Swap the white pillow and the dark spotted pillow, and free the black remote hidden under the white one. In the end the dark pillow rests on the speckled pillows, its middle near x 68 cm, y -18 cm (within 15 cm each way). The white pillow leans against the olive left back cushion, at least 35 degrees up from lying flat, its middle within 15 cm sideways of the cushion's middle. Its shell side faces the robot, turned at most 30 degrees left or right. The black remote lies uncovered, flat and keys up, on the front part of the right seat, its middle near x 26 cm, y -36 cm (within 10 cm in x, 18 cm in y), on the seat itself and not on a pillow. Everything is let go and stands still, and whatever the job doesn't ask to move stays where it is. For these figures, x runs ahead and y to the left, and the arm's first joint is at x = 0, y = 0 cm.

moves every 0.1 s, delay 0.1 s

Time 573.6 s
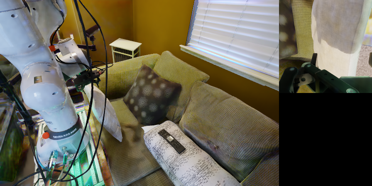C536 R423633429512597520416521449089e418478357

hold
hold
hold
R505481501497500499500
R511463501495501499500
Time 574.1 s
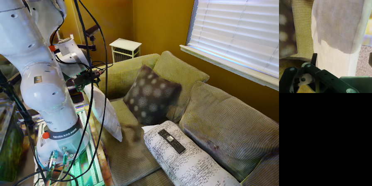C536 R423633429512597520417521449089e418478356

R516445501492502499500e499495419
R519429501491502499500e498497404
R524426500492501502500e502499405
R527429498494500506500e507501413
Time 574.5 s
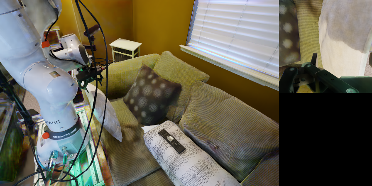C536 R430627429517598511417520449089e418477348

R526442495496499508500e510503431
R533464491498499509500
R538483490498500509500
R542494490497501509500
